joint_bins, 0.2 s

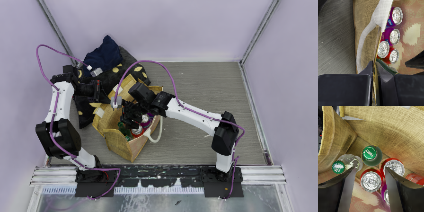R joints 59 106 98 -37 -27 -22, 194 147 208, -6 78 -63, 100 5 -4, 53. L joints 11 92 83 -70 50 24, 306 243 210, 28 -73 -62, -41 -67 62, 4. Camera -175 -2 971, 51 0 -86, 0 -100 0

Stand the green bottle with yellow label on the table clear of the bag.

131 135 124 141 129 130 149 128 128 128 128 128 128 0
